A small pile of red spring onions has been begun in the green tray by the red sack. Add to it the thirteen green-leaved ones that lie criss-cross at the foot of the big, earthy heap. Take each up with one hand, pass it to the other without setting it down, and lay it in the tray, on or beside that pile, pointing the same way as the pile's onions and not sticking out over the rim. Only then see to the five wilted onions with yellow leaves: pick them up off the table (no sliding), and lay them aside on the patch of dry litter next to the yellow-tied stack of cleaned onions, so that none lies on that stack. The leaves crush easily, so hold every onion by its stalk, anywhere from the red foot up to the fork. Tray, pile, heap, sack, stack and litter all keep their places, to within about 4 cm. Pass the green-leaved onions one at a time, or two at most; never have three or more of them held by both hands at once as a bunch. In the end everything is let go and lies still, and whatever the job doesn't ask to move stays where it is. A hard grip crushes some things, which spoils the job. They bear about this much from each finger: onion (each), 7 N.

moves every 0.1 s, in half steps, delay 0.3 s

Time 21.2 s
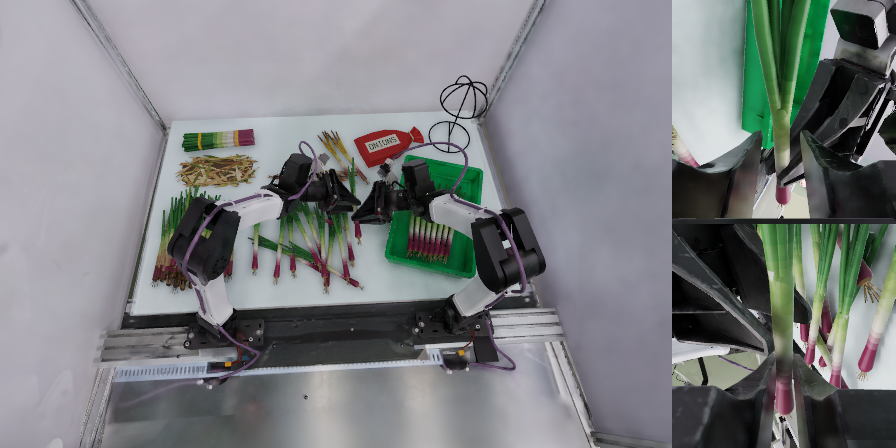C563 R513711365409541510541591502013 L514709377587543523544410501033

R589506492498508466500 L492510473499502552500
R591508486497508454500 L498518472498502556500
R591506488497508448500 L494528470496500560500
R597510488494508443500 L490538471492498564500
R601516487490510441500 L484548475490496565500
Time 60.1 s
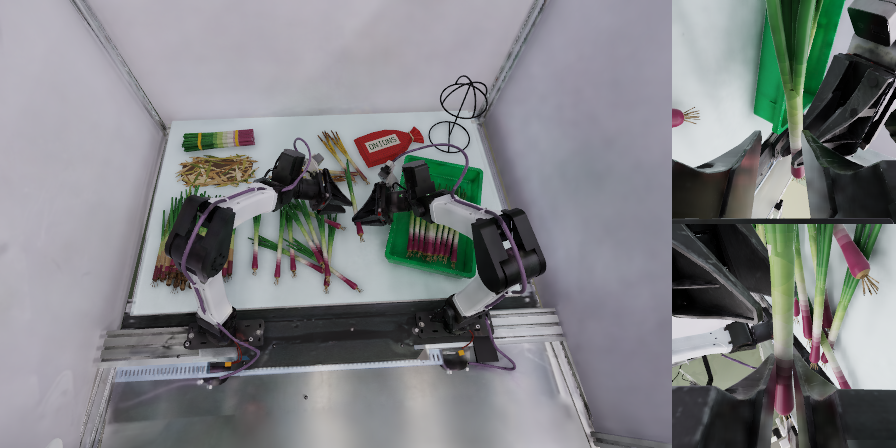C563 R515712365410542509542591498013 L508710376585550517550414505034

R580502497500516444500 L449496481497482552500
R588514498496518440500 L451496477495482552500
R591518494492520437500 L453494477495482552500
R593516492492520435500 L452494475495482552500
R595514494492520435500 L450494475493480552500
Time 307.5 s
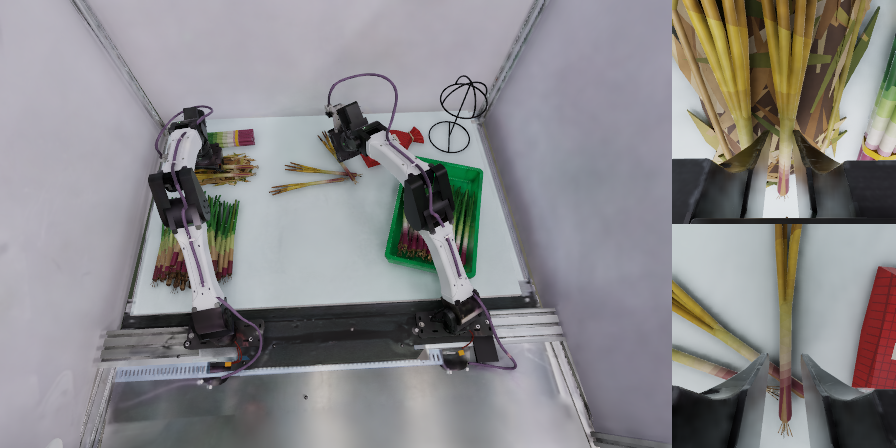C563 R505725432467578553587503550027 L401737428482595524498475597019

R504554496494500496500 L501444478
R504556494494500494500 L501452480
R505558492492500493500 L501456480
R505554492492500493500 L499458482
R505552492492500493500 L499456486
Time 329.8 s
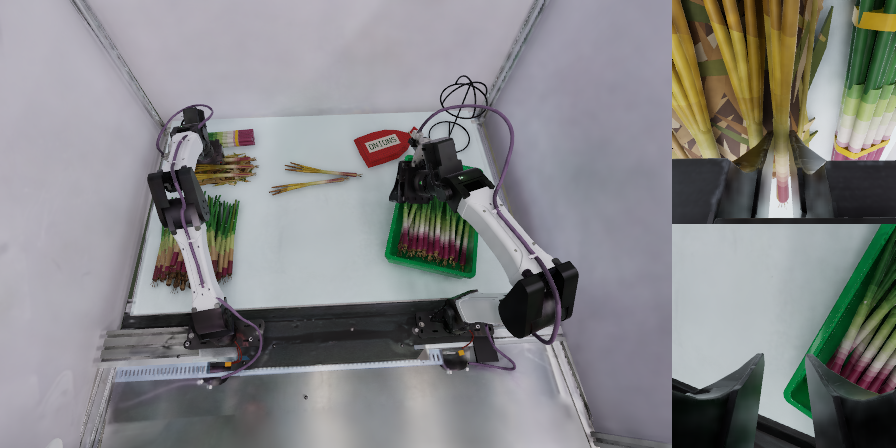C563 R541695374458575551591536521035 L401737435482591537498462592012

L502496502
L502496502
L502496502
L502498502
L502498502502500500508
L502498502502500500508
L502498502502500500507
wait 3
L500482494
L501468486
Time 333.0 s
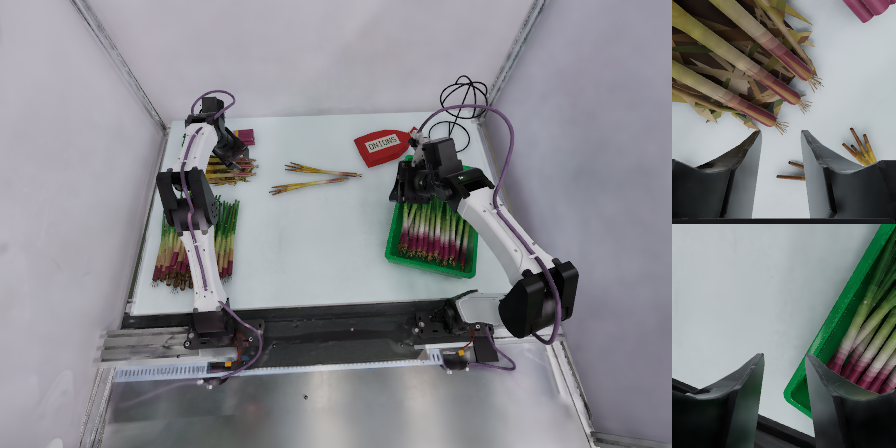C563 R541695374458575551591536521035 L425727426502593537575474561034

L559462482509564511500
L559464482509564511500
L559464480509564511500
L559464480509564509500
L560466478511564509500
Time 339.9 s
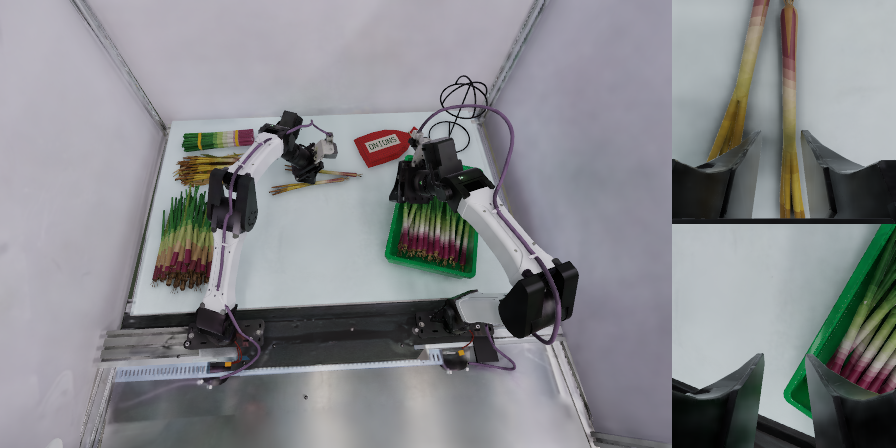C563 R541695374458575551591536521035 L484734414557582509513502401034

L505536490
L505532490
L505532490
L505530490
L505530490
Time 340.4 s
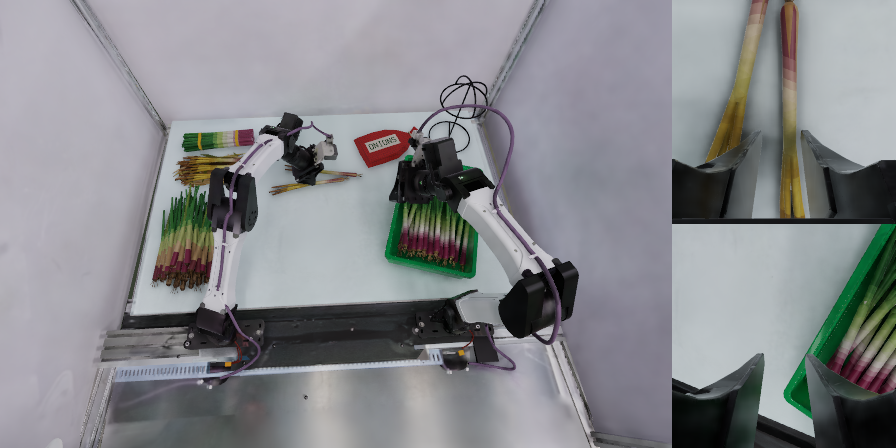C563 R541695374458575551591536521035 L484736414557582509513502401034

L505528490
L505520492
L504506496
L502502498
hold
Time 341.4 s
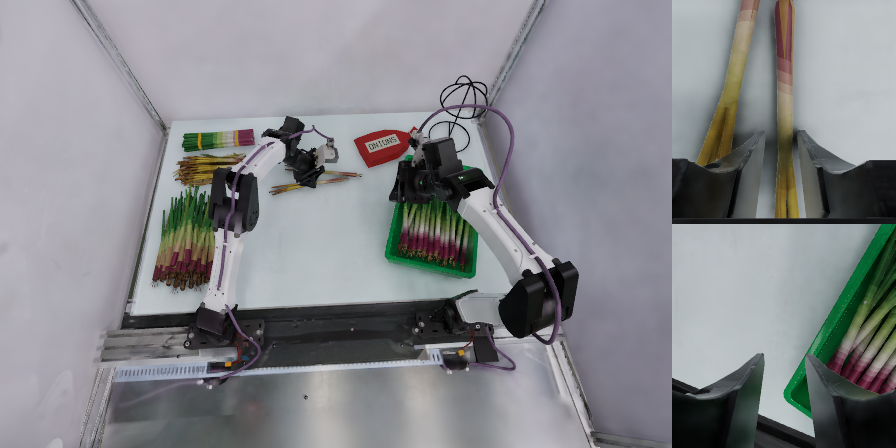C563 R541695374458575551591536521035 L484739413557582508514500401020

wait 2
L500490498
L498480498
L500460498
L500440498
L494412502
L487394507506500500500
L463396508510502501500
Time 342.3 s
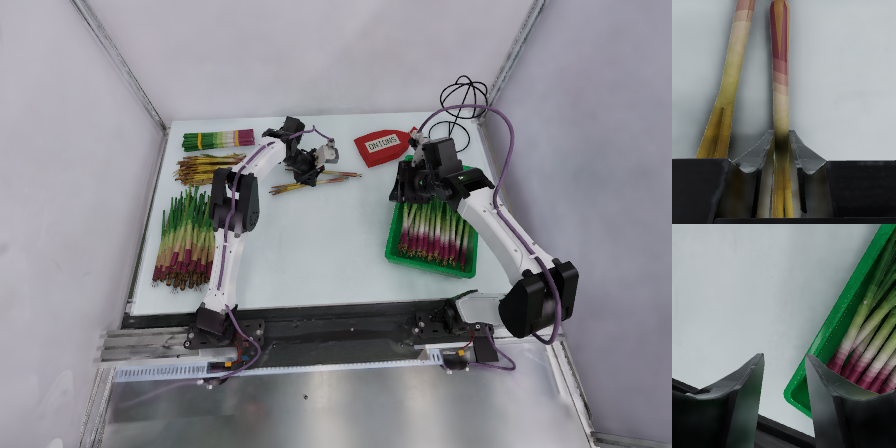C563 R541695374458575551591536521035 L484738412556582506513499401012

L442404504514502501500
L413422506516502501500
L395420513522502501500
L385422518528502500500
L386428521530504500500
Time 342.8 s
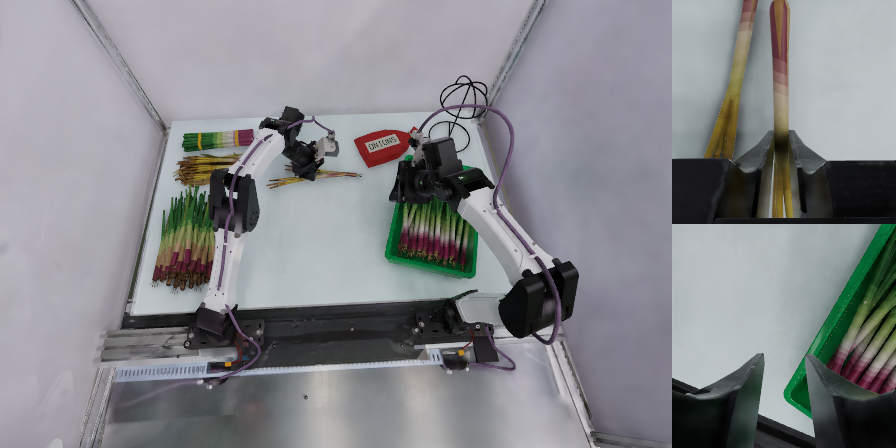C563 R541695374458575551591536521035 L483730412555583505511498401012

L393436519532506498500
L400440525534506498500
L400440525534506498500
L400438527534506496500
L400436527536508496500
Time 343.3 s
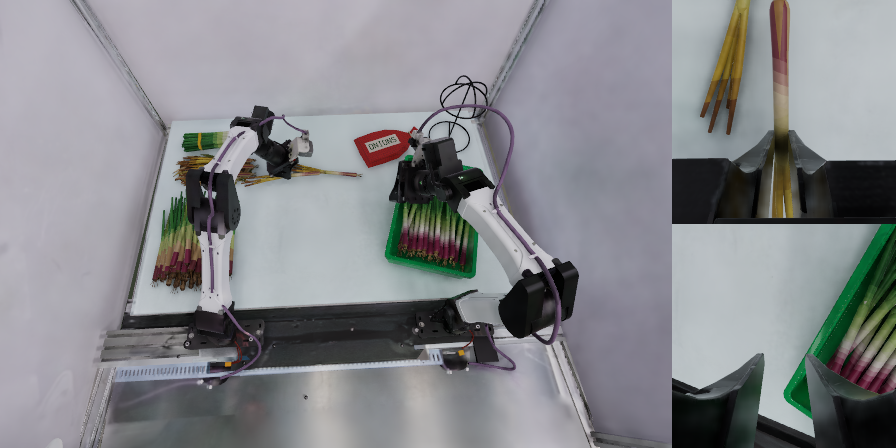C563 R541695374458575551591536521035 L464727412554584509510504401012

L402436526536508496500
L402436524534508496500
L402436524534508498500
L402438522534508498500
L403440518532508498500
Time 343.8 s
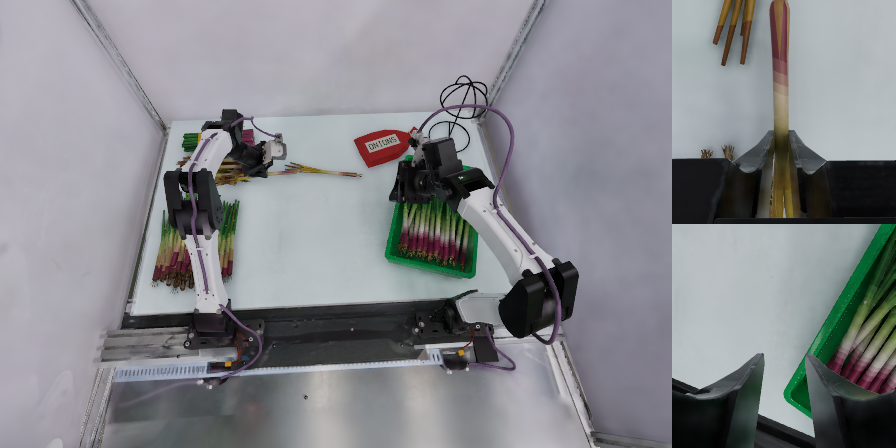C563 R541695374458575551591536521035 L445728414553583516509514401012

L403440514532508498500
L403440514532508498500
L405448514530508498500
L407456514528508498500
L433458514524508498500
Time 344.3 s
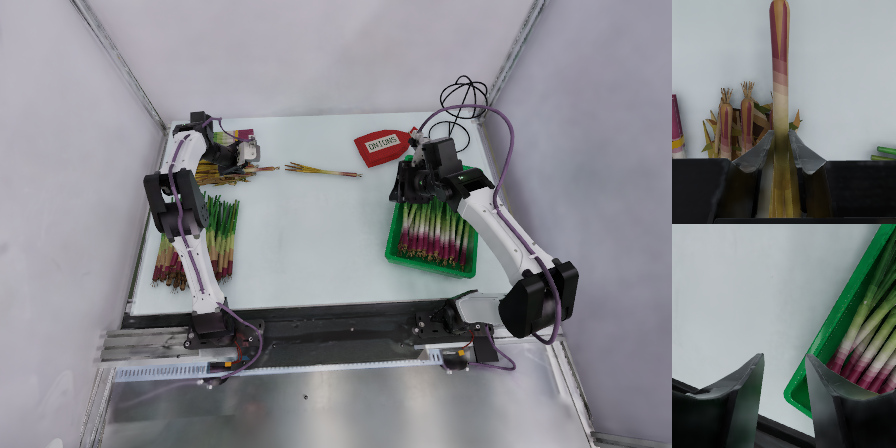C563 R541695374458575551591536521035 L427727416554581525506525404012

L451478519520506497500
L467500518514506497500
L471514520510504497500
L473508520510502497500
L476500522512500499500
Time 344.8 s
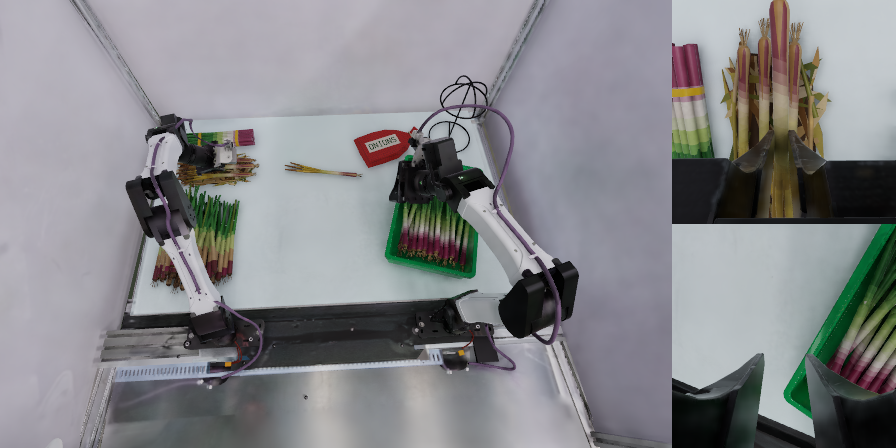C563 R541695374458575551591536521035 L412725418554578532504536407012

L476488524514500499500
L478484525514498499500
L481490521512498497500
L483488519510498497500
L483490517510498497500
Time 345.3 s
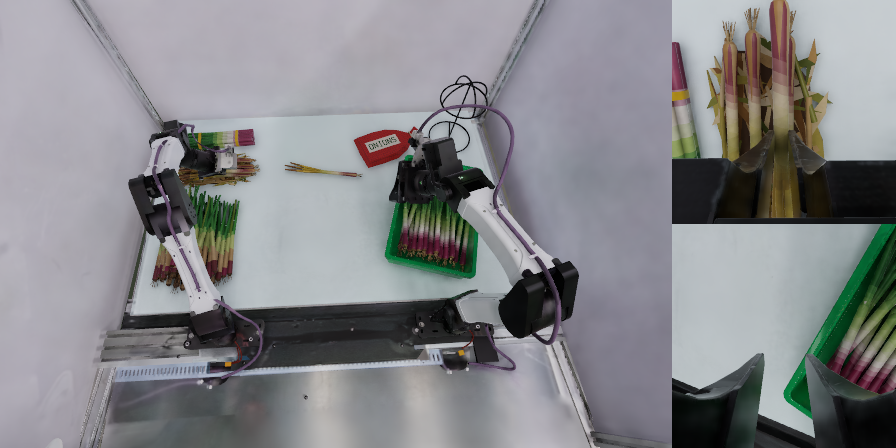C563 R541695374458575551591536521035 L412732419555578531501536407012

L483490515508498497500
L483490515508498497500
L483492513508498497500
L483486513508498497500
L483484511508498497500
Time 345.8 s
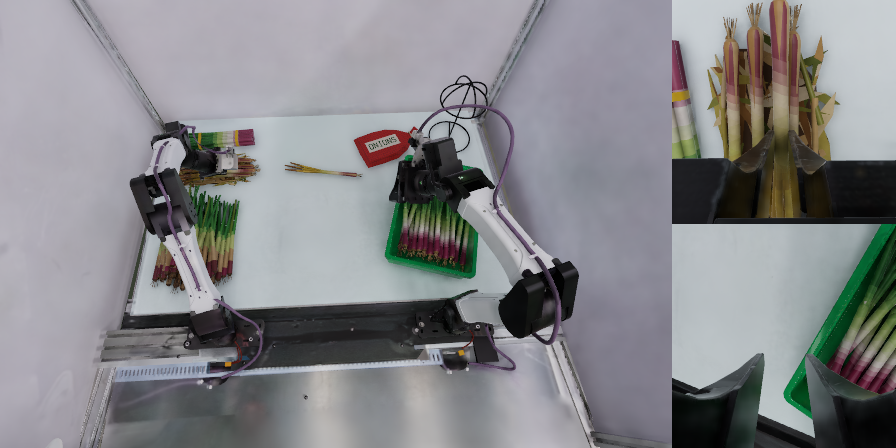C563 R541695374458575551591536521035 L411734420555577532501537407012

L483484509506498498500
L483484509506498498500
L483484509506498498500
L483484509506498498500
L484484507506498498500
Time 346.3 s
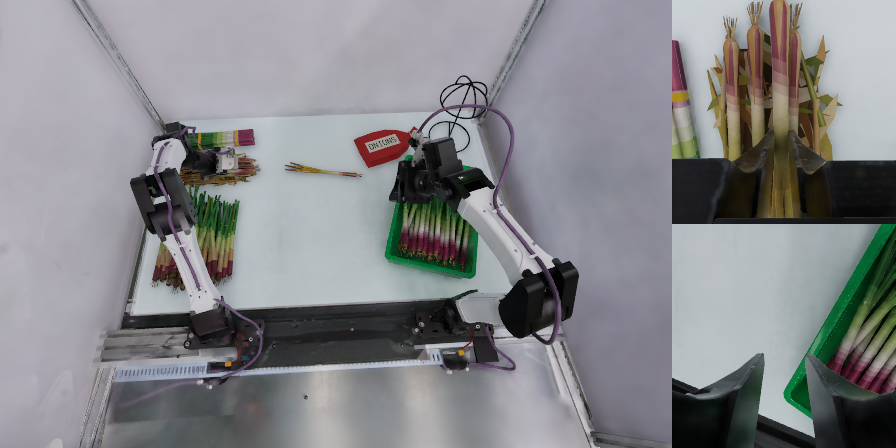C563 R541695374458575551591536521035 L411734421555577532501538407012

L487486507
L494486506
L502488504
L506490504
L506494502
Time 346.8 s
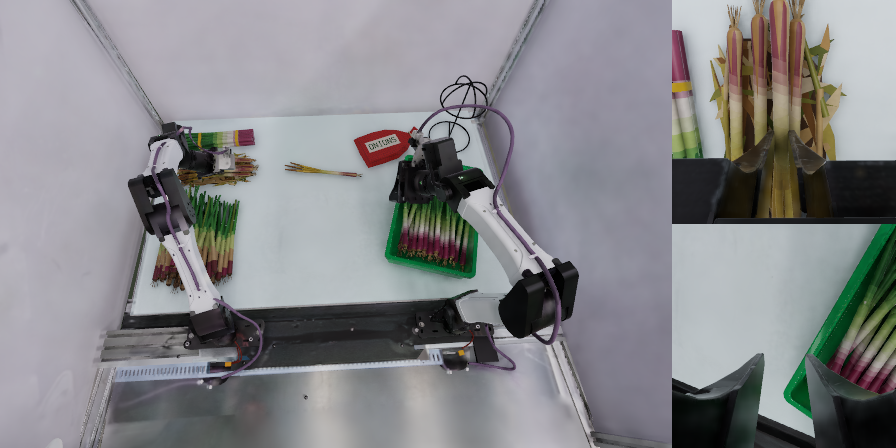C563 R541695374458575551591536521035 L409734421555576534503539408012

L504496500
L504496500
L502496500
L502496500
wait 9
L500496500500500500508
L500498500500500500508
L500498500500500500507
hold
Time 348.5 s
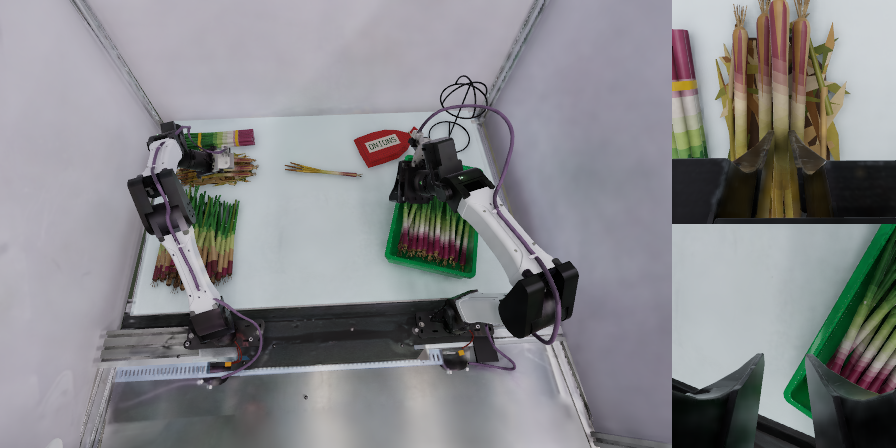C563 R541695374458575551591536521035 L409733422556576534503540408012

hold
hold
L501482492
L501466484
L516444473
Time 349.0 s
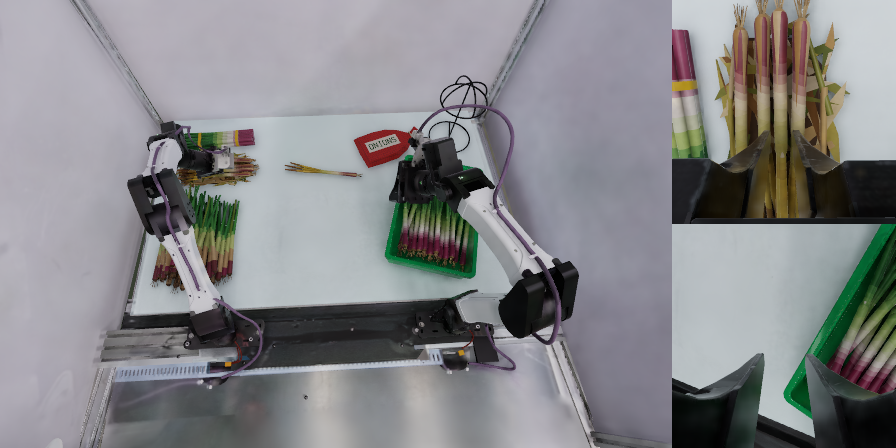C563 R541695374458575551591536521035 L409733422556576535503540408019

L532428464
L560440466494500496515
L584462472488500493515
L578494479484500493511
L586516480478500493500
L583518483478498493500
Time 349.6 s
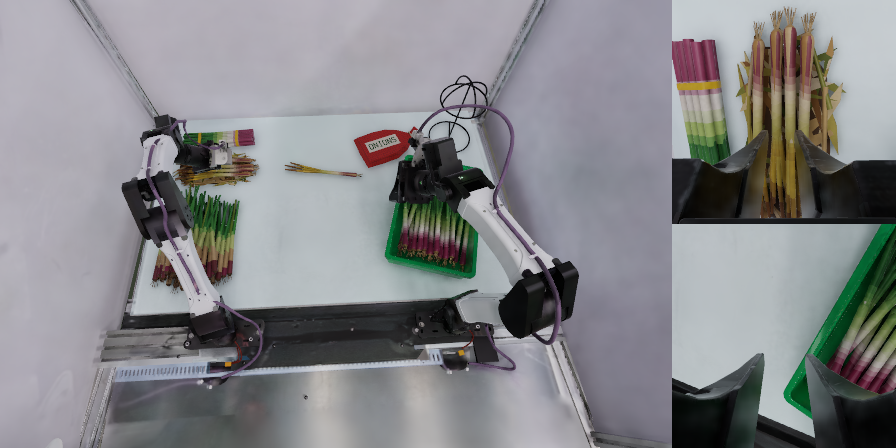C563 R541695374458575551591536521035 L411721420555575538502544410028

L559514486482496495500
L571512487482496495500
L577510487484496495500
L559510488486496495500
L569508491488496495500
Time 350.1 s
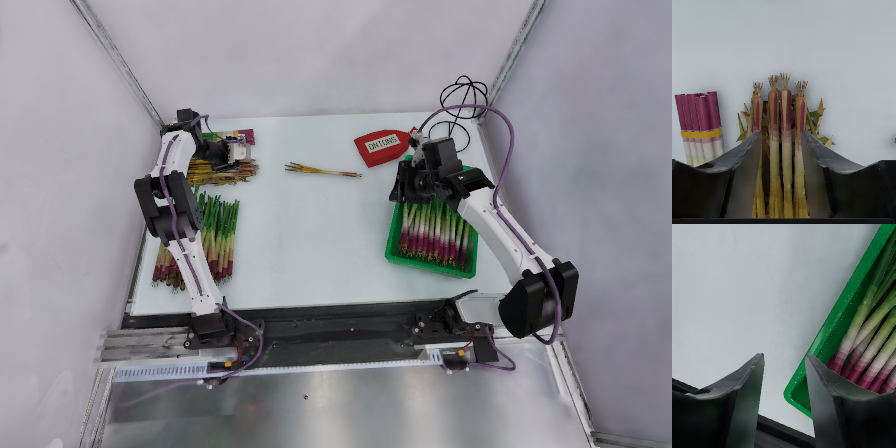C563 R541695374458575551591536521035 L427720419559575531501538408034

L574502495488496497500
L558502496490496497500
L571500495490496497500
L574500499490496497500
L556500502492494497500
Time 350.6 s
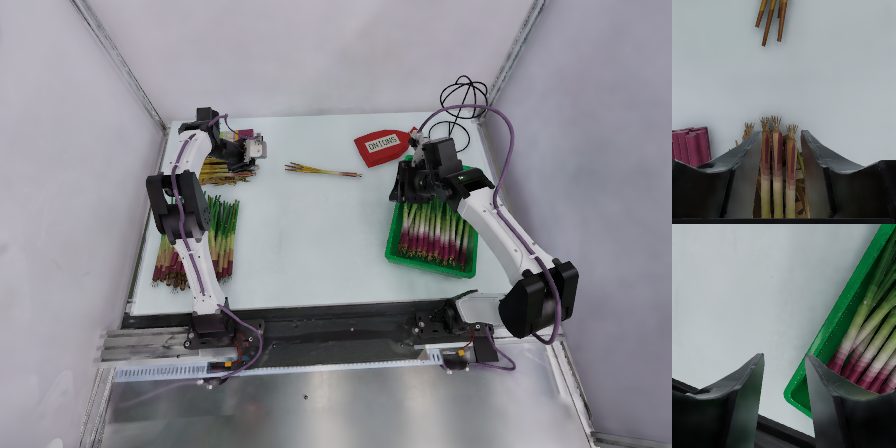C563 R541695374458575551591536521035 L439721418562574526502532405034

L566498502492496497500
L574498505492496497500
L556498508494496500500
L568500508492498497500
L574508507490496497500
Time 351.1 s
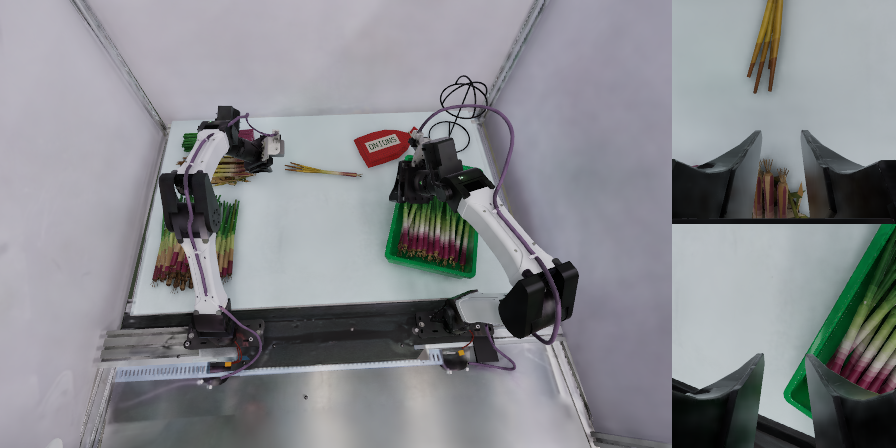C563 R541695374458575551591536521035 L452720417564574522502527404034

L556516508490496499500
L568530503486496499500
L576536503482496499500
L558538506484496499500
L568536506484496499500
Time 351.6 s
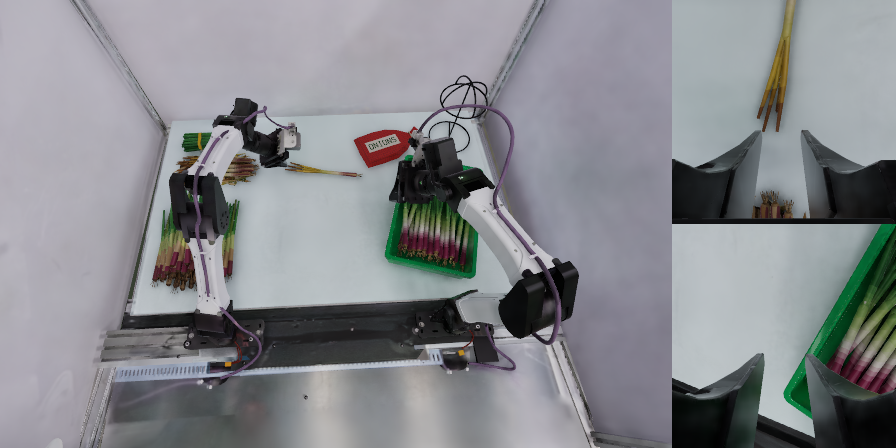C563 R541695374458575551591536521035 L465715417566572521502527404034

L574536503484496499500
L558536504486496499500
L562544506486498499500
L557550510484498499500
L555552518486496499500
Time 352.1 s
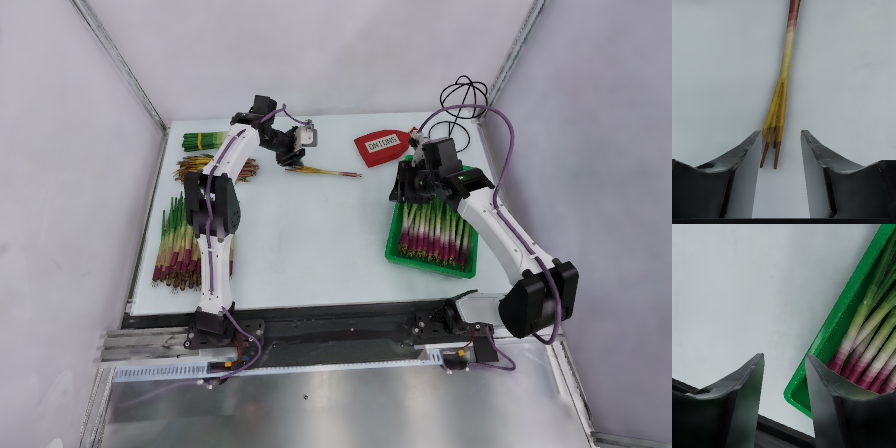C563 R541695374458575551591536521035 L478715418569570518502522403034

L542550509486496501500
L534554500486498501500
L526550504488498501500
L523550510490498501500
L524554508490498503500
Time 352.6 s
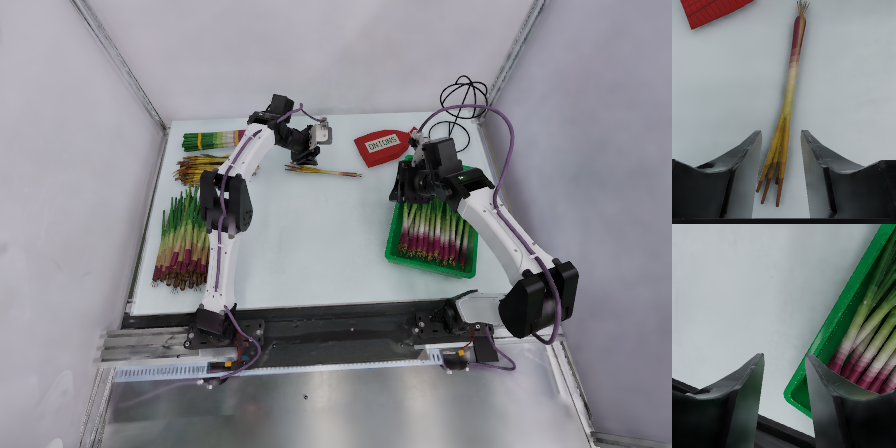C563 R541695374458575551591536521035 L487717420570570515502519402034

L524554504488498503500
L524552502490500503500
L522550501490498503500
L518550501490498503500
L516548499490498503500
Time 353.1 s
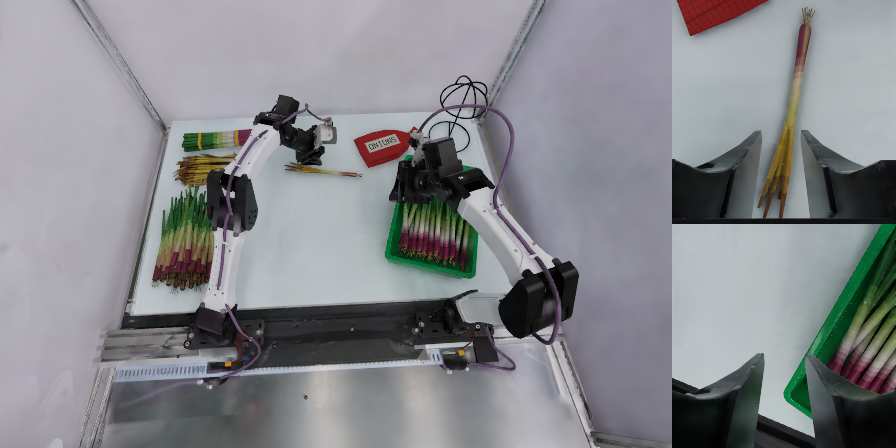C563 R541695374458575551591536521035 L491720423571569515503518402034

L512544499492498503500
L510542495492498503500
L508540495492500503500
L508540495492500503500
L508540497492500503500
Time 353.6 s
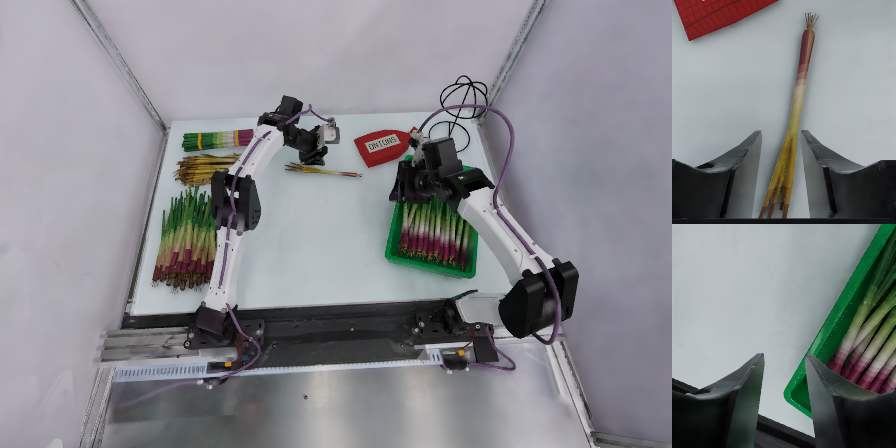C563 R541695374458575551591536521035 L492722424571569514503518402034

L506536496492500503500
L504524496494498504500
L500510498
L498496502
L496494504
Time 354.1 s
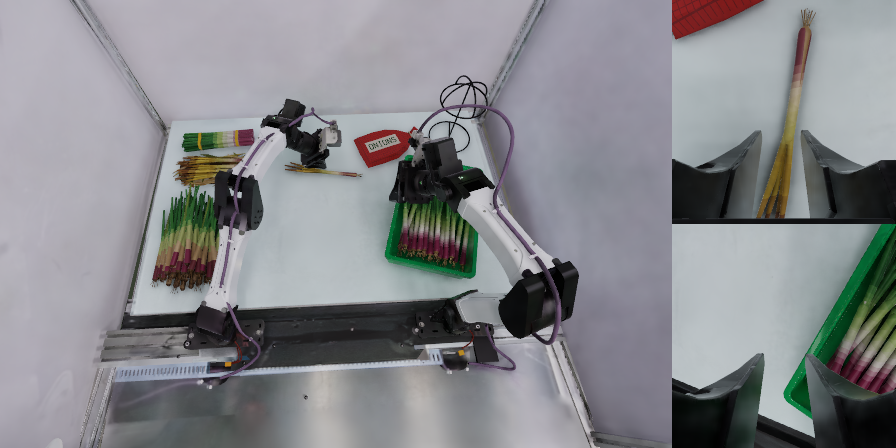C563 R541695374458575551591536521035 L494726423570570512502514401034

L496492504
L496492504
L496494504
L498494502
L498494502
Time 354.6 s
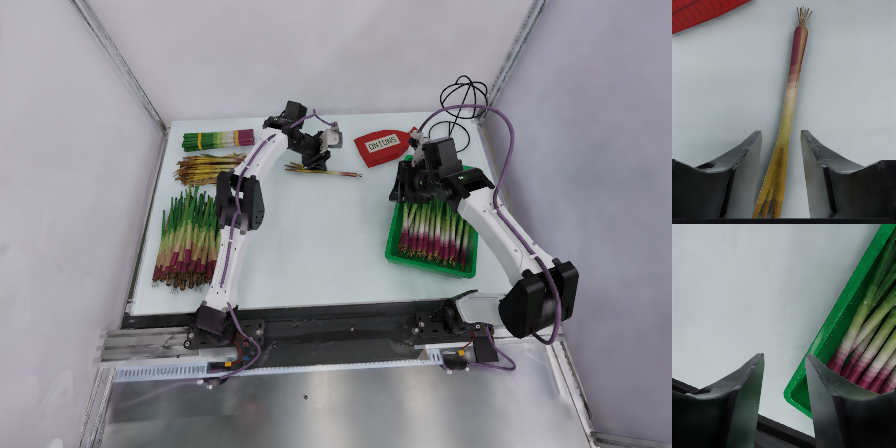C563 R541695374458575551591536521035 L494727423570571511503513401034

L498494502
L500494502
L500494500
L500494500
L500494500
L500494500
L500494502
L500494500
L500494500
L500494500
L508504501504500500492
L514516499506500502492
L514530499506500502494
L514534501
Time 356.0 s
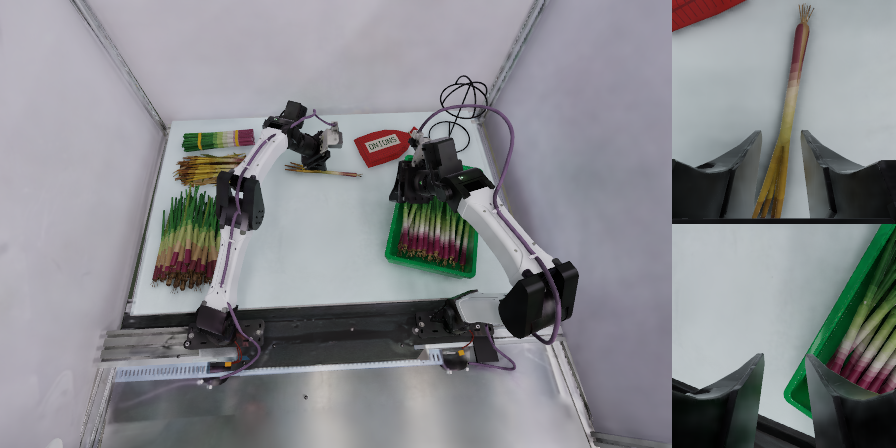C563 R541695374458575551591536521035 L493728423569571512503513401033

L512530505
L507518509
L505514508
L506514506
L504516502
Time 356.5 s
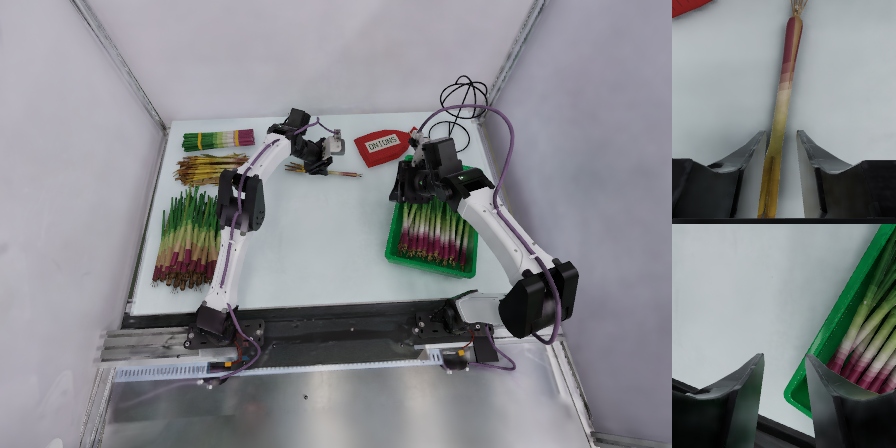C563 R541695374458575551591536521035 L495734422568572511503513401027

L504514502
L504510504
L504510502
L504514500
L502516500
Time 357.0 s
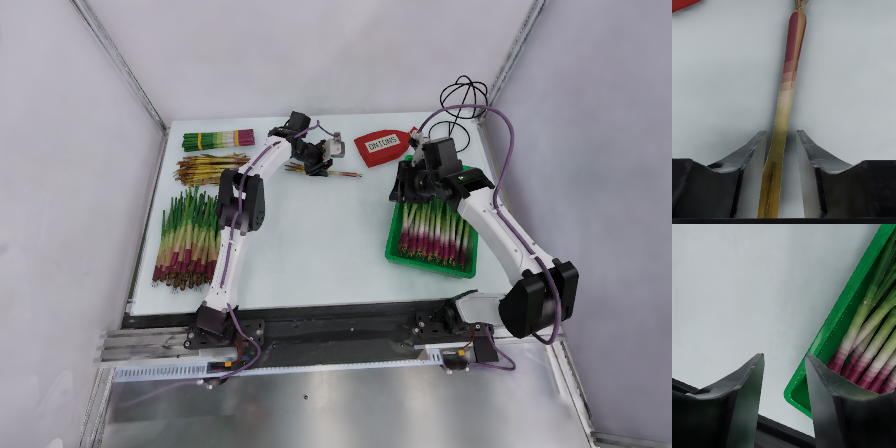C563 R541695374458575551591536521035 L495736422569572513503515401027

L502516500
L504512500
L502514498
L502512498
L502512498
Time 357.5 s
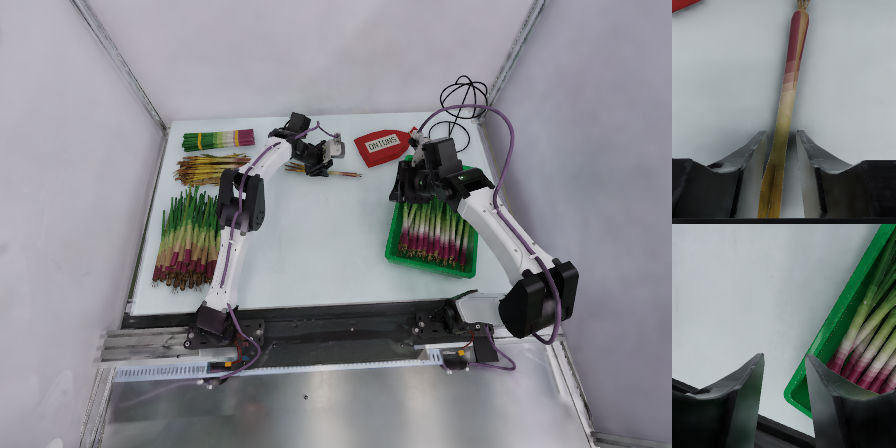C563 R541695374458575551591536521035 L495737423569571514503516401027

L502508498
L502508498
L502508498
L502508498
L502506500
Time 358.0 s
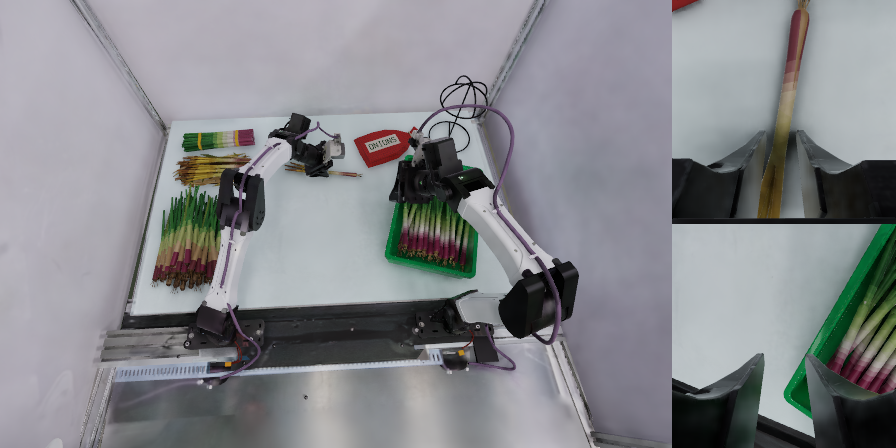C563 R541695374458575551591536521035 L495738423569571514503516401027

L502506498
L502506498
L500504498
L500506498
L498506498
L498504500
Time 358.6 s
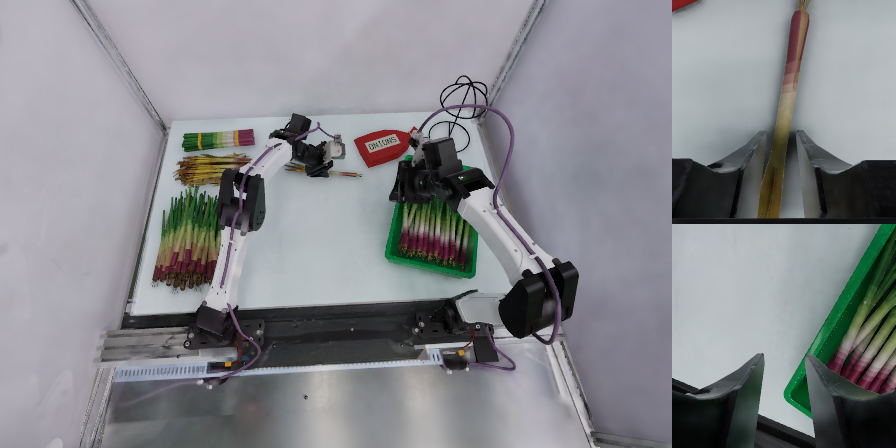C563 R541695374458575551591536521035 L495738423569571514503516401027

L498504500
L498504500
L498504500
L498504500
L500504500
L498504500
L498504500
L498504500
L500504498
L500504498
L498502500
L498498500
L500498500498500502484
L500498500498500502484
L500498500500500500488
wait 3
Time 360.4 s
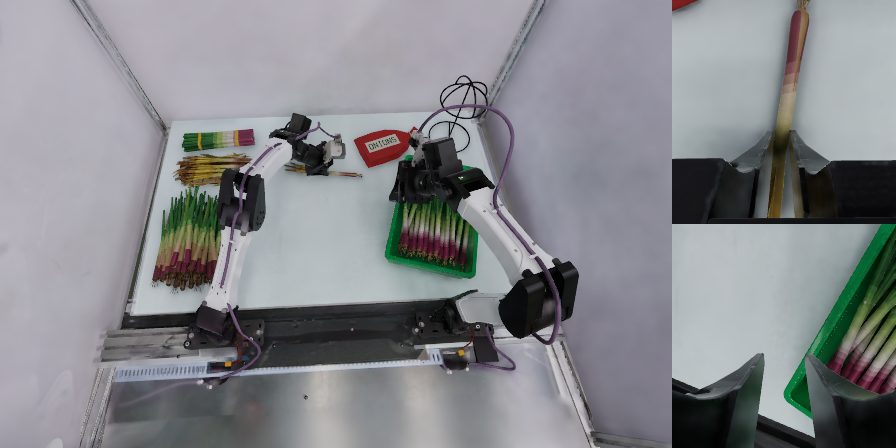C563 R541695374458575551591536521035 L495738423569572513503516401014

L500492500
L500482500
L500462500
L500440502
L492414503
L484398505
L456412499504500502500
L432424495506500502500
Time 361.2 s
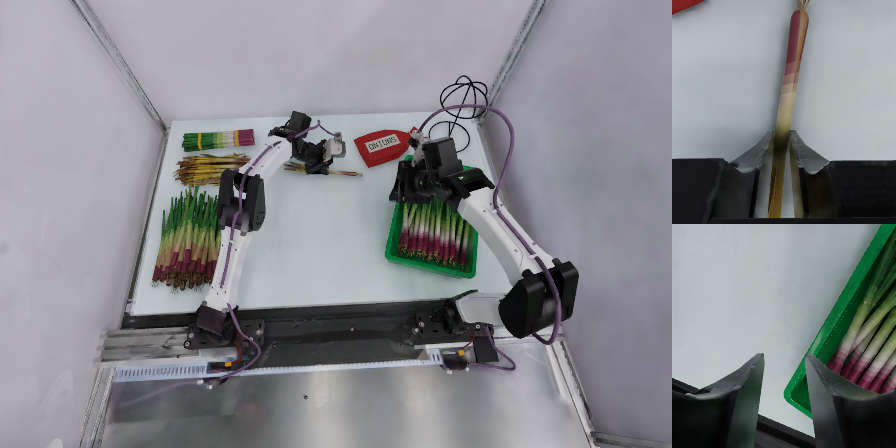C563 R541695374458575551591536521035 L495734423568572513503515401013

L408450494508500503500
L390452497512500501500
L388444503520500499500
L397440507524502498500
L407440510526506496500
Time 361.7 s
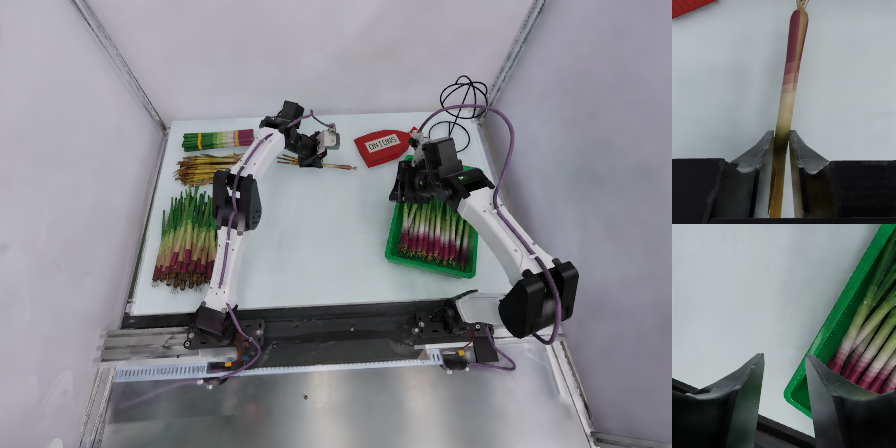C563 R541695374458575551591536521035 L488727422567573513503514401013

L413444514528506496500
L411448512526508496500
L409452508524506496500
L409448508526508496500
L410448502524508496500
